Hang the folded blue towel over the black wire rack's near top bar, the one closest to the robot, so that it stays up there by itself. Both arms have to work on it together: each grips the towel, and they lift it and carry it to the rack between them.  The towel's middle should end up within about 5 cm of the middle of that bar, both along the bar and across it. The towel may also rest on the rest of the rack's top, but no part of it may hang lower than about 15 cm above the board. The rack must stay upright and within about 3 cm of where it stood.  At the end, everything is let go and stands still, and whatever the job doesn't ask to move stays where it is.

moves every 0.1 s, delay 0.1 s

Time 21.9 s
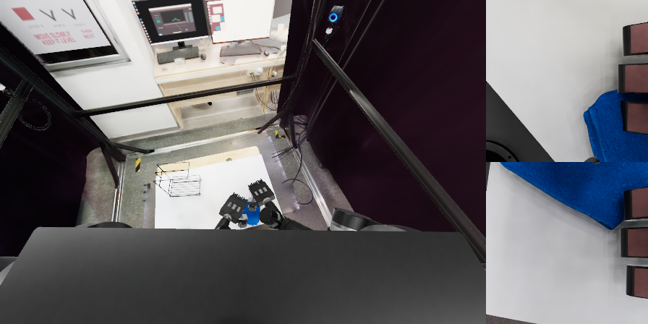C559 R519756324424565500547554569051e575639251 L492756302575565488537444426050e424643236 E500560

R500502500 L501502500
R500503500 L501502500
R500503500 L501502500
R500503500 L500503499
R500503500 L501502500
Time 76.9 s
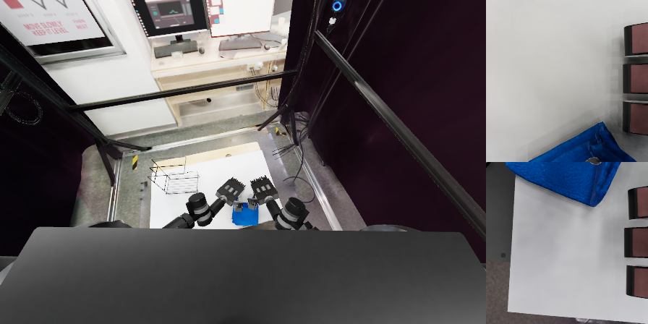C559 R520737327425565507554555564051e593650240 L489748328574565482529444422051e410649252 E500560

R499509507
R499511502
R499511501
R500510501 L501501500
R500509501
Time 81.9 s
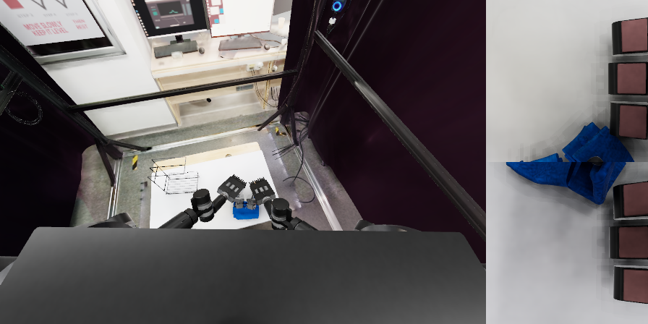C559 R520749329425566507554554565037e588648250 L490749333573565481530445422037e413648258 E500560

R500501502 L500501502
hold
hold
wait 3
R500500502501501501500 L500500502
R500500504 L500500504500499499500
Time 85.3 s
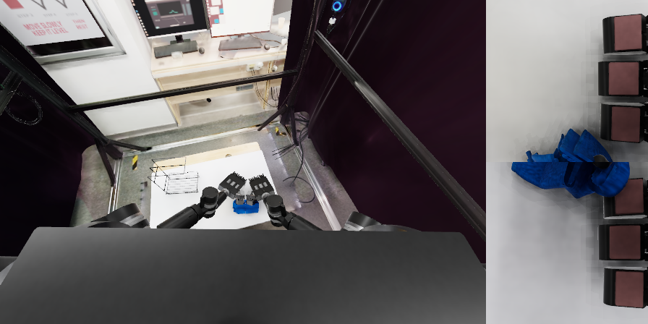C559 R519750336425565508554554565025e583645256 L491750338574565482530444423026e418645264 E500560

R500499502 L500499502
R500497503 L500497503
R500496501500500500508 L500496500500500499508
R501496497500500500508 L500496497500500499508
R501498497499500500507 L499498496500499500507
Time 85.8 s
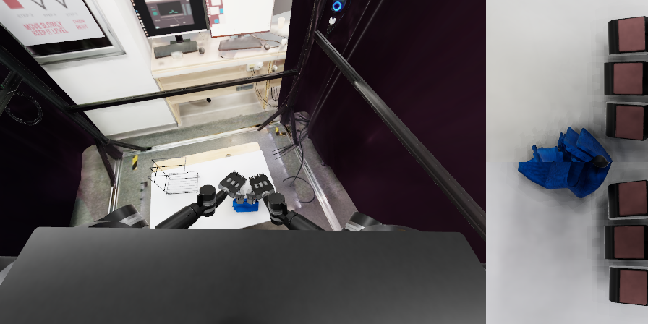C559 R519748337425566508554554565033e584645256 L491749339574565482529445422033e417645263 E500560

R500500497499501500506 L500500496499499499506
R499500498 L500500497
R500500498 L499500498
R500500498 L500500498
R500500497 L500500498
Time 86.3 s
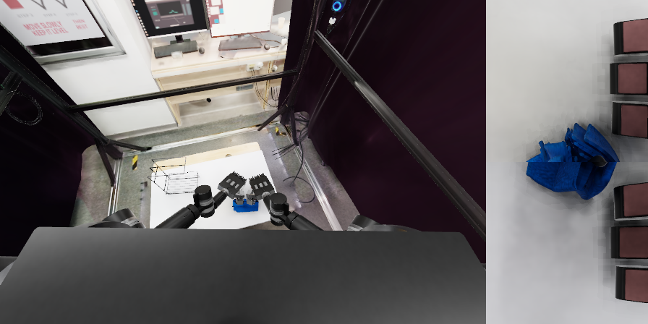C559 R519748335425566508554554564039e585646254 L491748337574565482529444422039e416646261 E500560

R500499498 L500500498
hold
hold
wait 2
R500501501 L500501501
R500501502 L500501502
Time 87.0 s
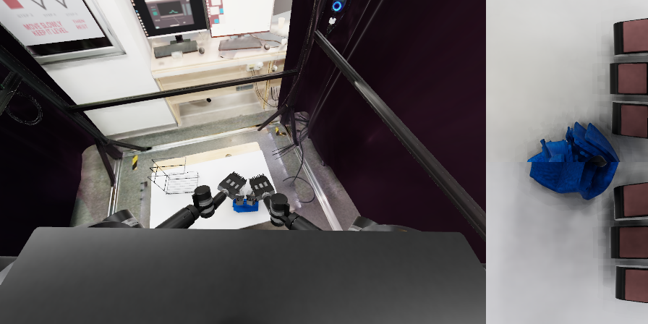C559 R519748335425566508554554564039e585646253 L491748337574564482529444422039e415646260 E500560

R500500503 L500500502
R500500503 L500500502
hold
R500501501500500500493 L500500502500500500494
R500501502500500500493 L500500503500500500494
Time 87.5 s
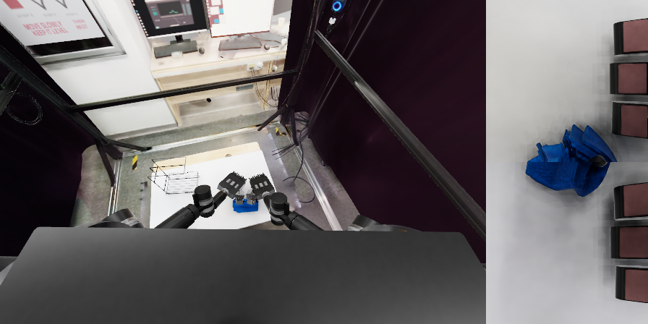C559 R519748336425566508554554564035e585646254 L490748338574565482530444422036e416646261 E500560

R500500502 L501500503
R500500502 L501500502
R500500502 L500501502
R500501503 L500501502
R500501502 L500500502
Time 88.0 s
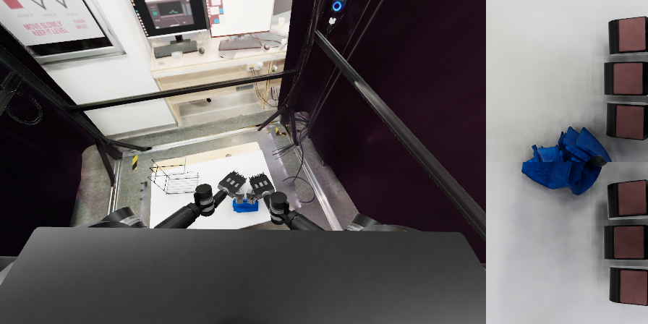C559 R519748337425566508554554564032e585646255 L491748339574564482530444423033e416645262 E500560

Re504501504
Re504501503
hold
hold
hold
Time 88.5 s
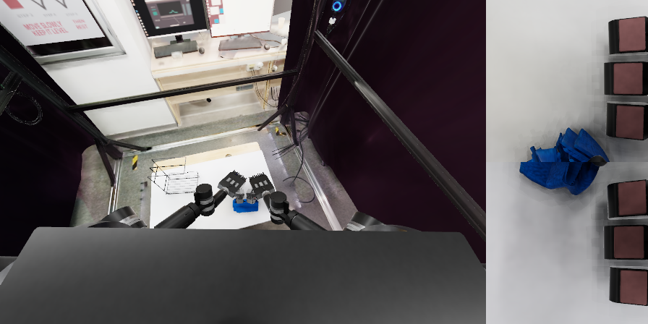C559 R519748337425566508554554564032e585646256 L491748339574565482530444422033e417645262 E500560

hold
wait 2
R500500499 L500500498
R500500497 L500500497
R500501497 L500501497
R500502498 L500502498
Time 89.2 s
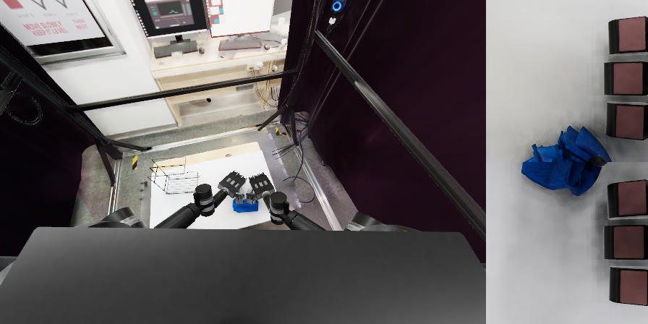C559 R519748337425566508554554564032e585646256 L491748339574565482529444422033e416645262 E500560

R500503500 L499503500
R500502500 L500503500
R500501501 L500502501
R500502502 L500501502
R500502502 L500502502
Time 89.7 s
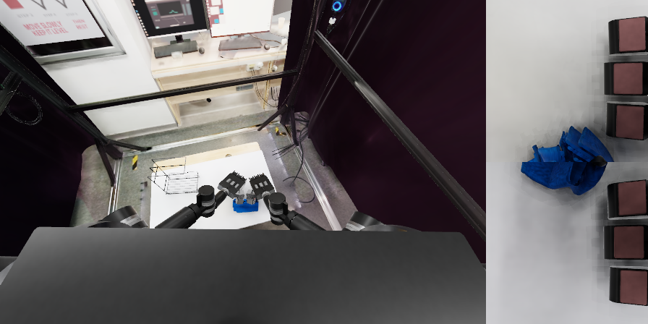C559 R519749337425566508554554564032e585645256 L491749338574564482529444423033e417645262 E500560

hold
R500500501500499500496 L500500502501501501495
R500500502 L500500502500500500495
R501501502 L500501502
R500501502 L500501503
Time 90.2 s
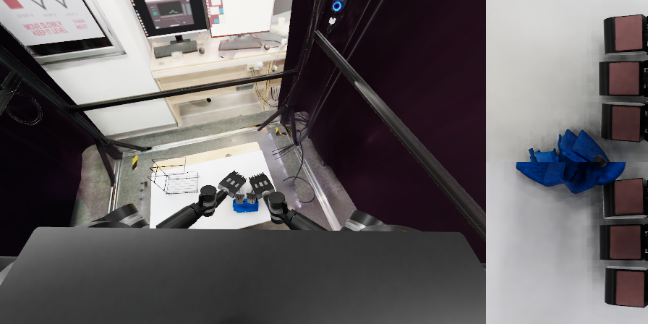C559 R519749337425566507554554564027e584645258 L491749339574564482529444422027e418645264 E500560

L500500502
R500500501 L500500502
R500501502 L500501502
R500501503 L500501502
R500500502 L500500502
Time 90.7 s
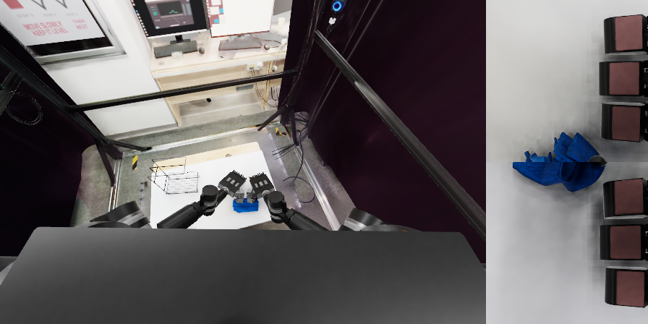C559 R519750339425566507554555564027e584644259 L491750340574564482529444423027e418644265 E500560

hold
hold
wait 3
L500499498
L500498496
L500499493
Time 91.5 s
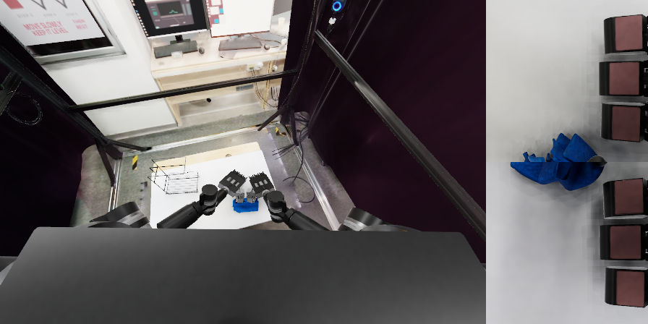C559 R519749339425566507554554565027e583644259 L491749340574565482529445422027e418644265 E500560

L499500493
L500501494
L500503497
L500504500
L500503501
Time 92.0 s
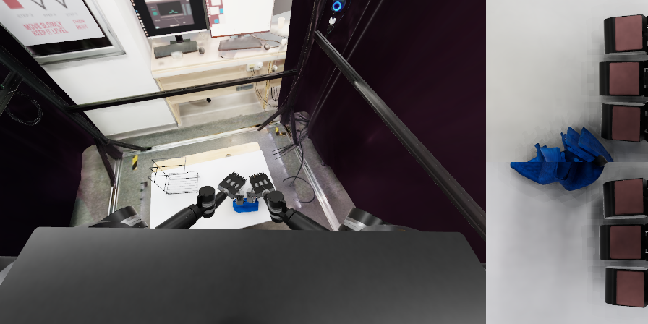C559 R519749339425566507554554565027e583644259 L491750338575564482530444423027e417645262 E500560

L499502501
L500503501
L500503501
L499501503
L500500503
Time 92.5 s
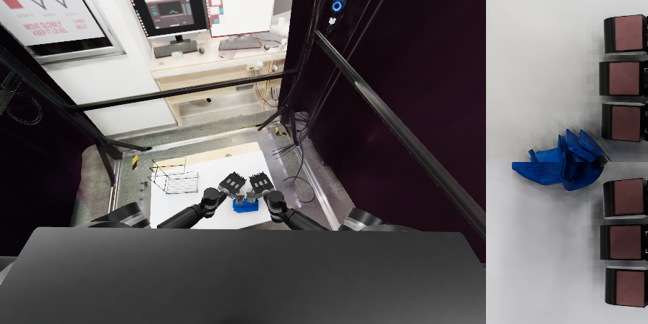C559 R519749339425566507554554565027e583644259 L491751338575564482529444423027e418644264 E500560

L500500503
L500501502
L500501502
L500500502
L500500502
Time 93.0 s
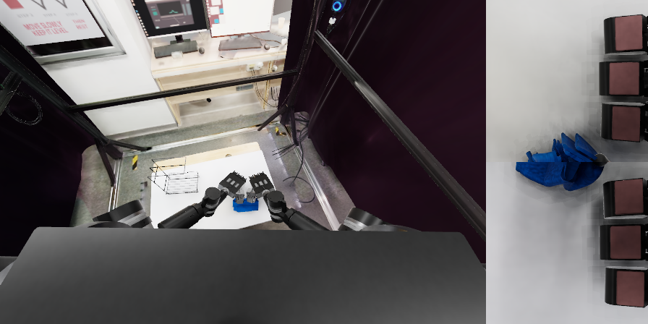C559 R519749339425566507554554565027e583644259 L491751340574564482529444422027e419644266 E500560

L500501502
L500501503
L500500503e507498499
L500500502e507498498
L500501501
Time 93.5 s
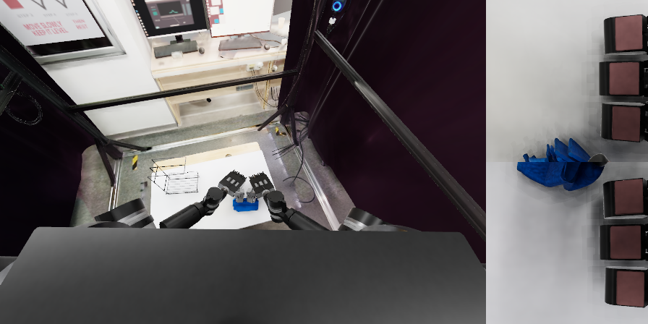C559 R519749339425566507554554565027e584644259 L491751341574564482529444422027e421643267 E500560

L500501502
hold
hold
hold
hold
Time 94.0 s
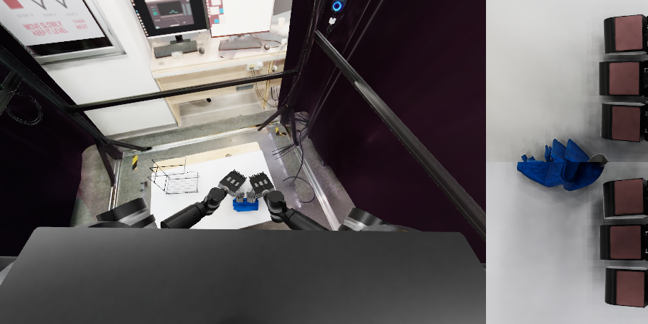C559 R519749339425566507554554565027e584644259 L491751342574565482529444422027e422642267 E500560

hold
L499488499500500500509
L499475498500500500509
L494465497499497498513e555478447
L484462492499497500511e564469444
R499502499 L500500500500500500500
R497503497 L500500500500500500500
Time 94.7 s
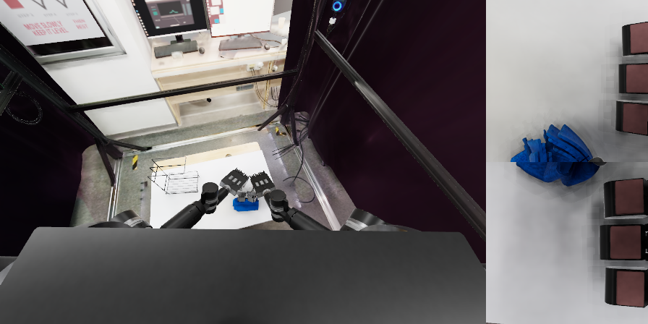C559 R520749339425566508554554564027e585645259 L493746341574565481528445421047e424642261 E500560

L503495503
hold
hold
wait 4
L496499500499499501500
L492498500499498501500
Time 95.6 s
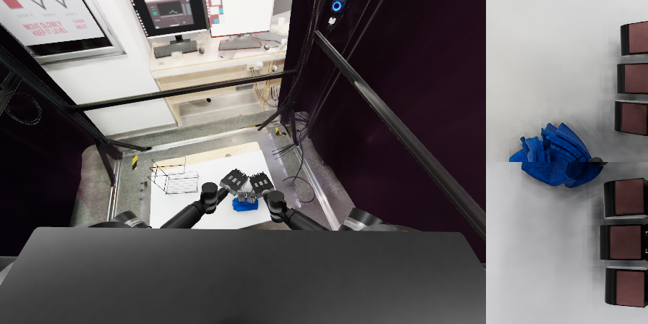C559 R519749339425566507554554565027e584644259 L493746342573565481528446421047e425642260 E500560

L491498497498497499500
L488496498
L492497498
L492492496
L489486496
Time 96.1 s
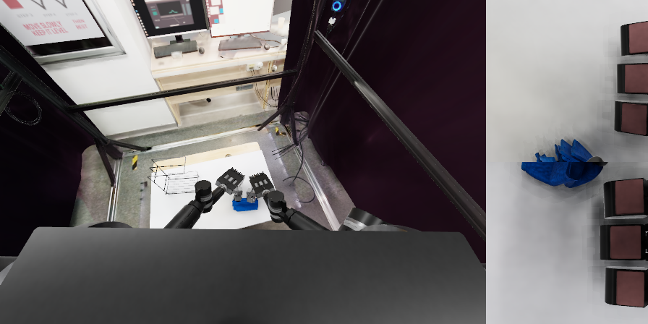C559 R519749339425566507554554565027e584644259 L487743342574565482530445422047e432639254 E500560

L492485489
L493483486
L497488485e507498476
L500494486e500503480
L499495488
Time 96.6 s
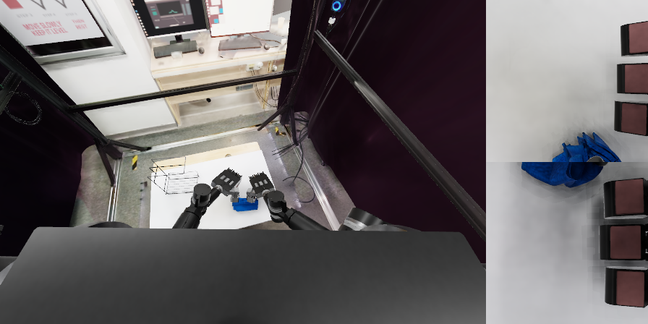C559 R519749339425566507554554565027e584644259 L484735336574564482530444423047e440635241 E500560

L499496489
L501498488
L501500486
L501500486e494505485
L501500488e492506487
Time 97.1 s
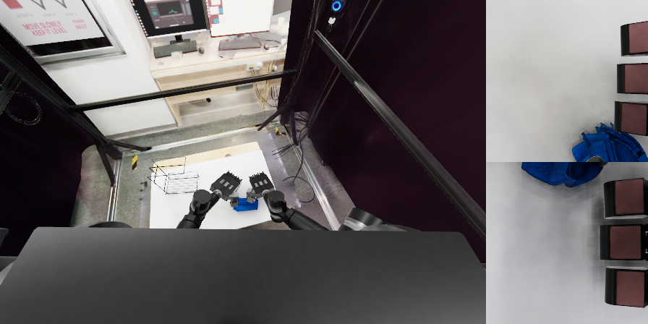C559 R519749339425566507554554565027e584644259 L484734329574565482530444423047e440635234 E500560

L500504489
L502505487
L503505487
L502505489
L502506491
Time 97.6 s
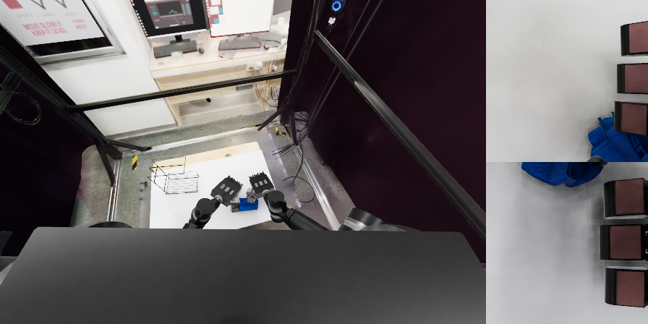C559 R519749339425566507554554565027e584644259 L485735323574565482530444422047e437637228 E500560

L503507493
L503506495
L503505495
L503505496e492506499
L502505496e492506500
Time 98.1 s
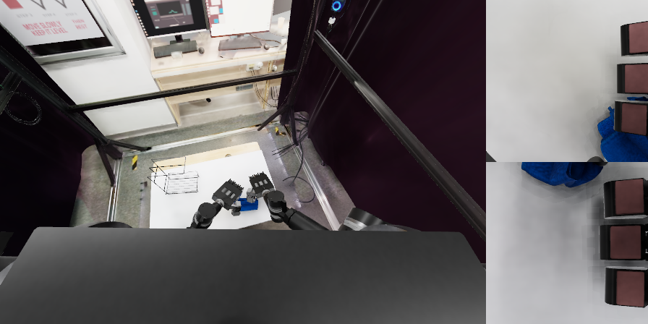C559 R519749339425566507554554565027e584644259 L486738320574564482530444423047e435638227 E500560

L502504497
L502504498
L502504499
L502504499
L502504498
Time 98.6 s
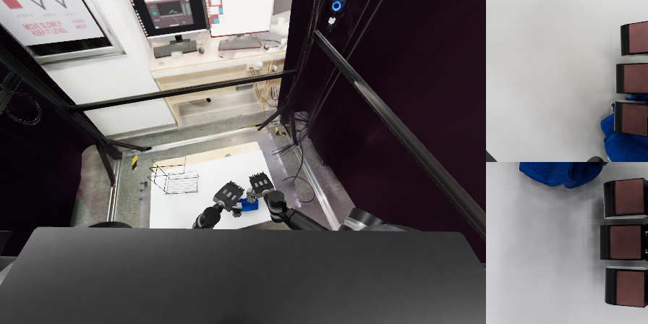C559 R519749339425566507554554565027e584644259 L487740319574565482530445422047e433640228 E500560

L502503498
L502503498
L502503499
L501502499
L501501499
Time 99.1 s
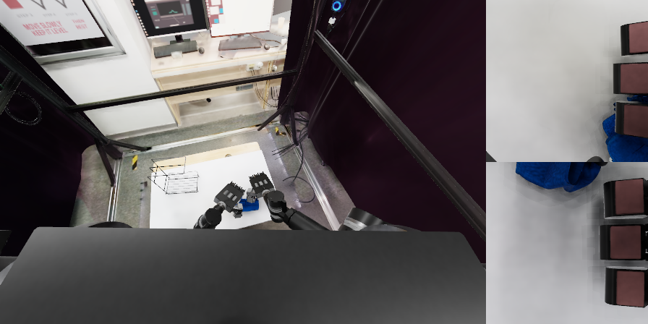C559 R519749339425566507554554565027e584644259 L488742318574565482530445422047e432641228 E500560

L501502499
L501503499
L501503499
L501503499
L501502499
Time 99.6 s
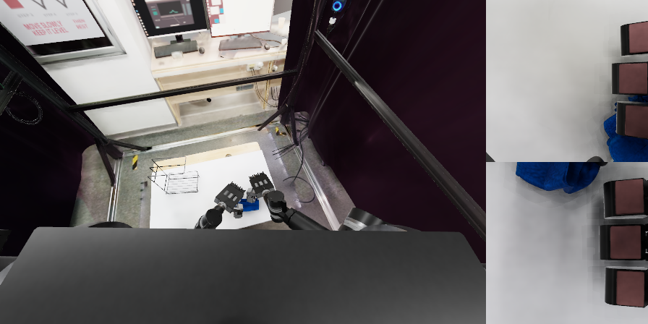C559 R519749339425566507554554565027e584644259 L488743318574565482530445422046e431641229 E500560

L501502499
L501503499
L501503499
L501502499
hold
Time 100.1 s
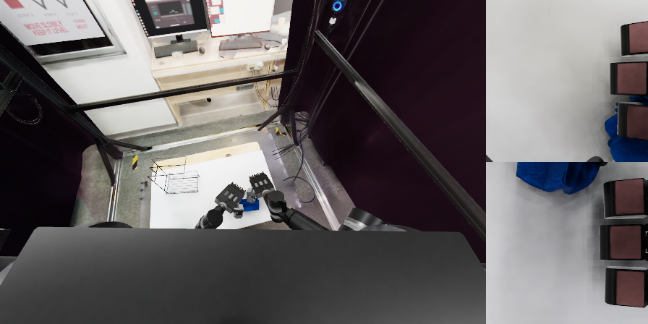C559 R519749339425566507554554565027e584644259 L489744318574565482530445422046e431642230 E500560

hold
hold
hold
L499496499
L499491498498500500500
L499489497496498501509
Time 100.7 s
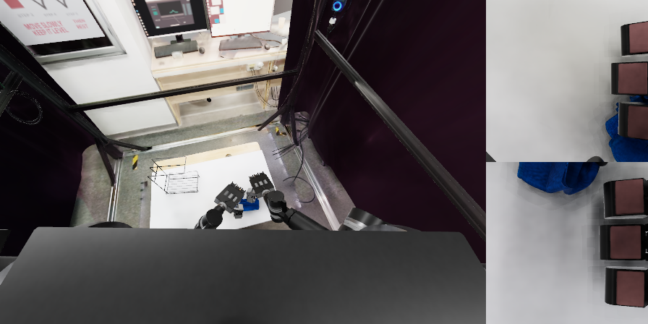C559 R519749339425566507554554565027e583644259 L489743317574565481530444423047e432640229 E500560

L498488496496496502509
L500490494495496502510
L501492494495496502507
L499496497498500502508
R499495503 L501496498499501500506
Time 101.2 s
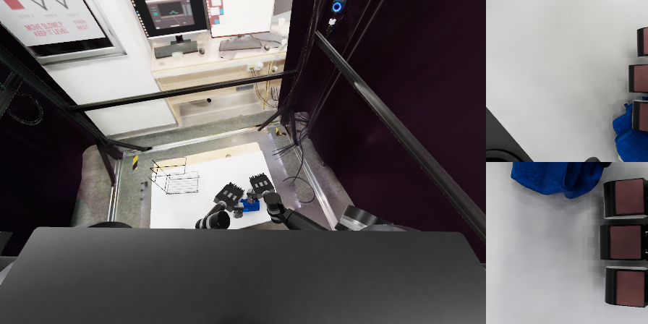C559 R519751339424565507554555564027e581643260 L488739315573565481536439429066e441634227 E500560

L500500500
hold
hold
hold
hold
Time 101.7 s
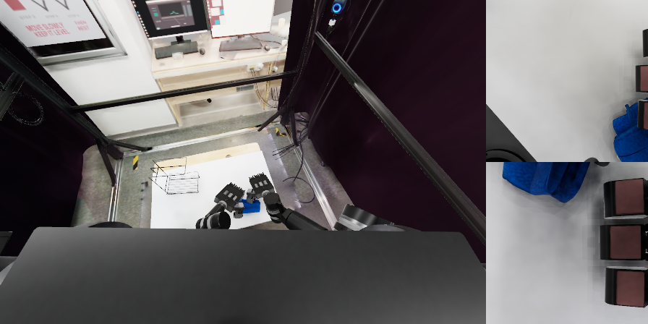C560 R520753336425565507553555564027e582644258 L489741312573565480535439429069e442636224 E500560

hold
hold
R503490500501501500506 L498493500500500501495
R506481500501501500506 L496486500500500502495
R507484499499502501511 L497489501501500502494
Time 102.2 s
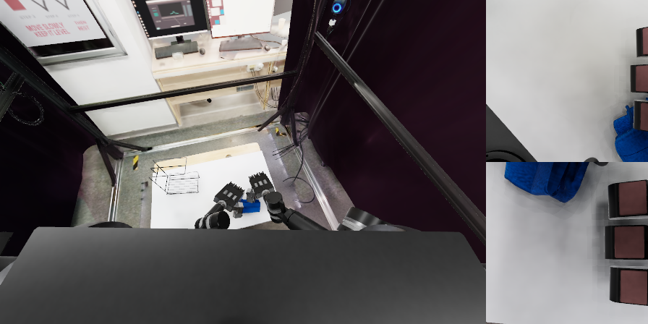C560 R521750336425566508554553565033e584646256 L488740312573566480535439429064e442635223 E500560

R504484499500500500510 L498491503502501500493
R504488498 L498494503
R505488497 L496494503502501499500
R503492498 L498495502
R502493496499500501509 L497498504502502500494
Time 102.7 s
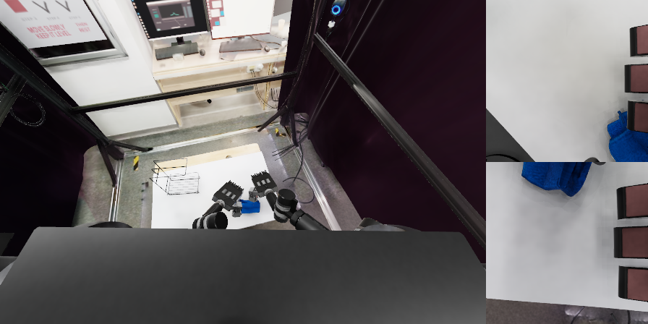C559 R519745336425566508554553565042e586649250 L482738314573566481533441426057e434637223 E500560

R502490494500500500509 L498498507502502499494
R503490494 L497498507e498501504
R503491494 L497498507502501500500e500500503
R502493495 L500497506
R501495494 L499499506501501499500
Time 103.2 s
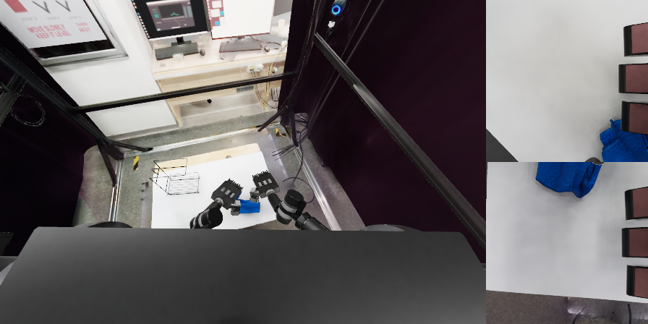C559 R520740334425566508554553565051e589651245 L481737318573566481531444423051e432639224 E500560

R501496493 L500500506
R501497493 L499501506
R500498494 L500500506
R500498494 L500500505
R500498495 L500500504501500499500
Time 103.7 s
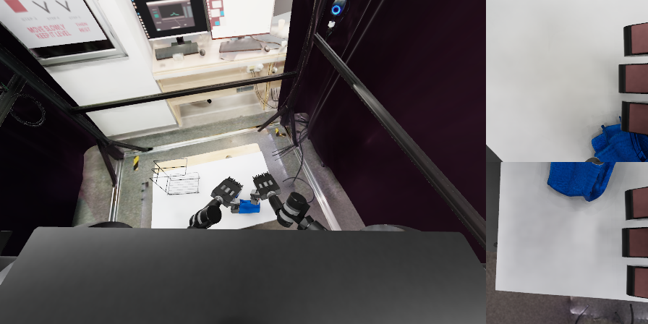C559 R520739330425566509554554565051e591652242 L481737321573566481530444423051e430640226 E500560

R500498495 L500500504
R501498496 L499501503
R500500497e504501501 L500500503
R499500497 L500500503
R500500497 L500501503
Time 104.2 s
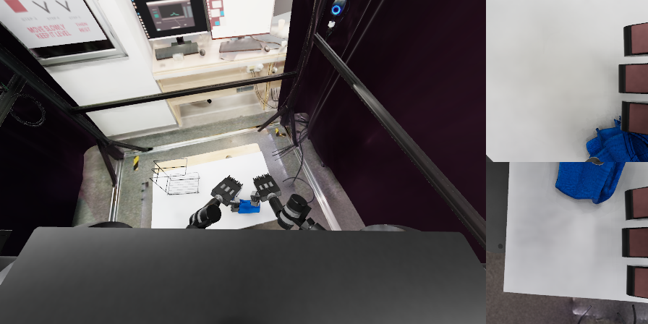C559 R520738328425566509554554564051e593652240 L481737322574565481529444422051e429641228 E500560

R500500497 L501501503
R500500497 L501500503
R499500497 L500500502
R499500498 L500500502
R499500498 L501500502
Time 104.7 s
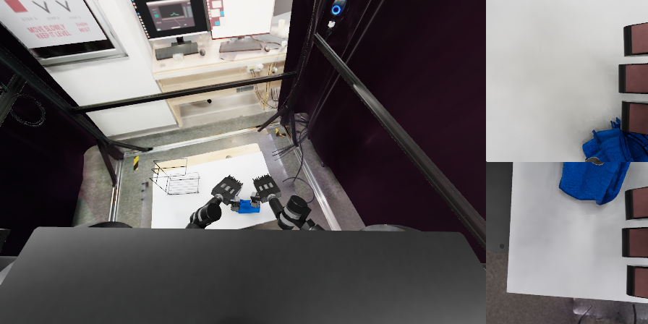C559 R520738327425566509555554565051e593652239 L481738324574565481529444422051e429641229 E500560

R500500497 L501500502
R500500497 L500500502
R499500498 L500500503
R499500498 L500500503
R500500497 L500500502
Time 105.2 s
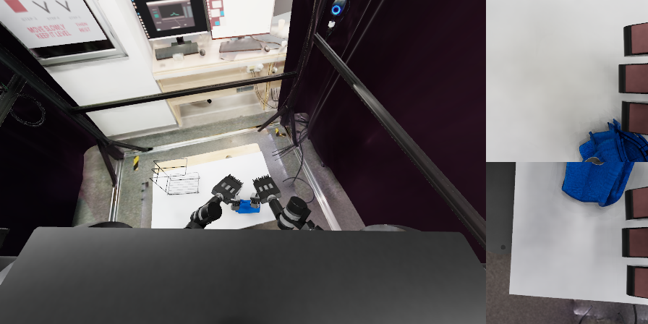C559 R520738326425566509555554565051e593652239 L481738325574565481529444422051e429642230 E500560

R500500497 L501501502
R499500498
hold
hold
hold
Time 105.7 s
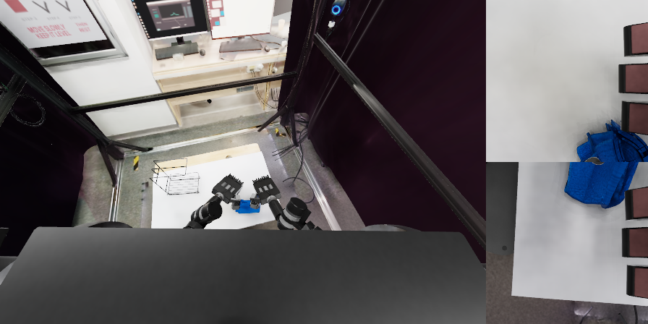C559 R520738325425566509554554565051e593652238 L481738325574565481529444422051e429642231 E500560

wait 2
R500501499 L502500500
L502500500
L502500500
R499501500 L503501499
L503501499
R500501499499500501500 L502500500
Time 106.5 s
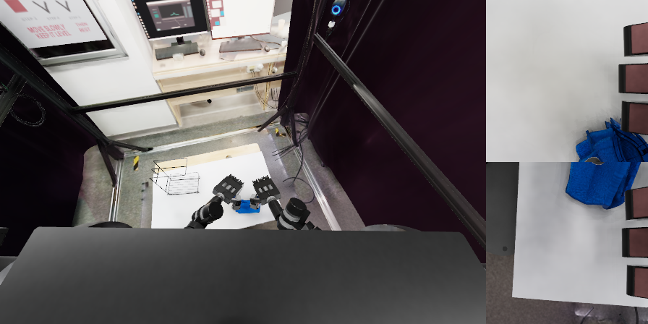C559 R520739324425566509554554564051e592652238 L482739325574565481529444422051e429641232 E500560

L502500500
L503500500
R499501500 L503500499
L502500499
L502501500
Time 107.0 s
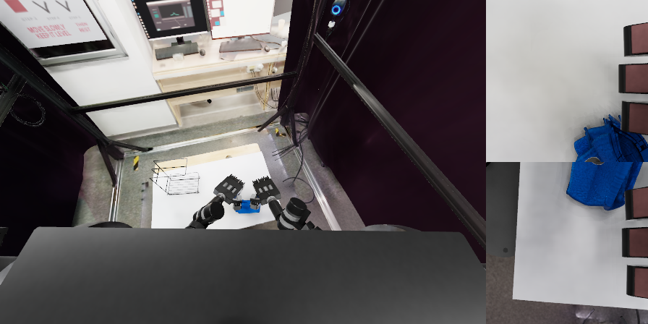C559 R520739324425565508554555564051e593652238 L483739325574565481529444422051e430641232 E500560

R499501500 L502501500
L502500500
R499501499 L502501499
L502501499
R499501500 L502501500
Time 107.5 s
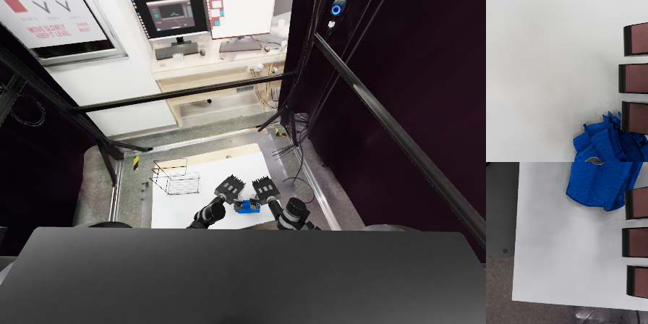C559 R519739324425565508554555564051e592652238 L485740325574565481529444422051e430641233 E500560

R499502500 L502501500
L502500500
L503500499
R499501500 L503501499
R499502499 L502501500
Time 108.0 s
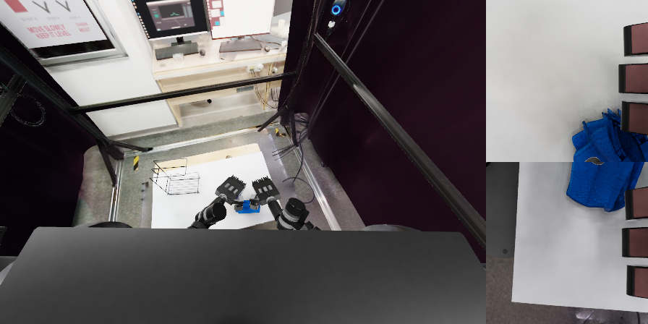C559 R519740324425565508554555564051e592652238 L486740324574565481529444422051e430641233 E500560

L502500500
R499501500 L502501500
L502502500
R499501500
R499502500 L501501499
